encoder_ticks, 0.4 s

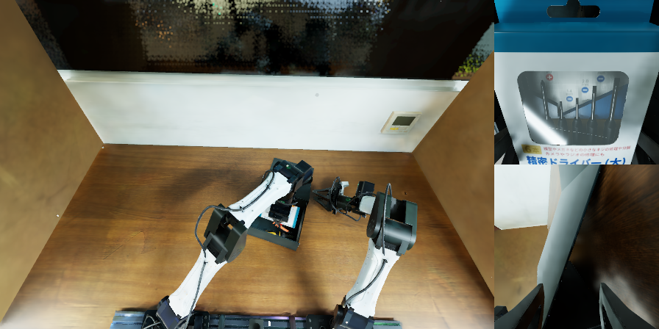R joints -20 132 74 -8 -71 29, 463 -248 48, 45 84 -29, -18 -23 -96, 42. L joints -44 139 136 -84 0 -116, 347 -80 116, 4 -3 -100, 95 -31 5, 77. Camera -60 45 901, 62 0 -78, 3 -100 2
1822,3547,2895,1955,1236,2375,42,1548,3628,3598,1092,2042,730,77

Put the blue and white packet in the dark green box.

1822,3547,2895,1955,1236,2375,42,1548,3680,3533,1164,2042,731,67
